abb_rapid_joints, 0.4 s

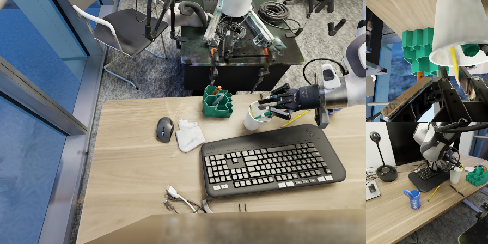R joints 48 64 -43 -80 -6 106 122, 627 21 133, -19 -76 -63, 97 -24 -1, 22. Camera 958 -261 651, -44 0 -90, -2 100 1
MoveAbsJ [48.0,64.2,-42.8,-80.2,-6.1,106.2,122.1], vmax, fine, tool0;
g_MoveTo 21.6;

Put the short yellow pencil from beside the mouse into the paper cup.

MoveAbsJ [49.3,62.2,-43.6,-75.1,-6.5,98.9,121.2], vmax, fine, tool0;
g_MoveTo 33.6;
